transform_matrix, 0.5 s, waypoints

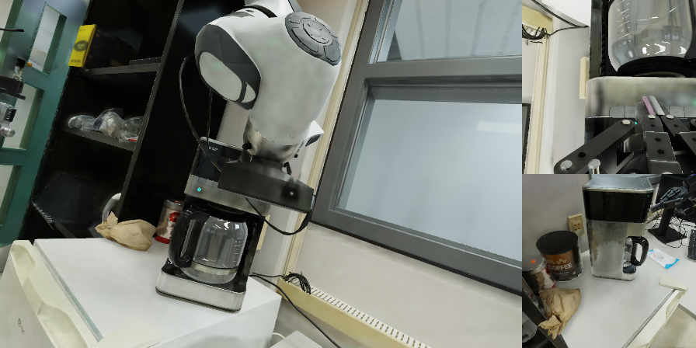R 793 3 271, 61 54 -57, -67 75 0, 0. Camera 361 -323 304, 82 58 2, 55 -79 28
matrix: -0.429 -0.665 0.611 0.793 -0.382 0.747 0.545 0.003 -0.818 0.000 -0.575 0.271; gripper: 0.000

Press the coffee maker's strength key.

matrix: -0.424 -0.667 0.613 0.810 -0.383 0.745 0.546 0.005 -0.821 -0.003 -0.571 0.266
